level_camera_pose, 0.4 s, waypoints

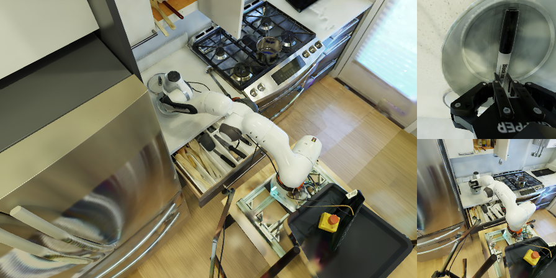R -284 1398 1022, -26 93 26, -66 2 -75, 16. Camera 1431, -1 89 46, 100 1 0
R429849505474593526434502425016

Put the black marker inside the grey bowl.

R428851505474593524432500426000
